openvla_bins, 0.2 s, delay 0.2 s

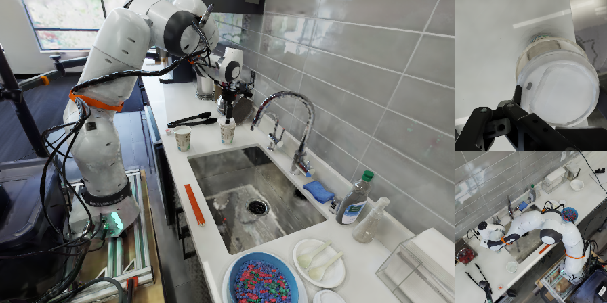R -7 -164 1159, -10 82 56, 12 57 -81, 79. Camera 657, 5 -83 -56

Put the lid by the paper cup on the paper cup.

128 129 129 128 128 129 174
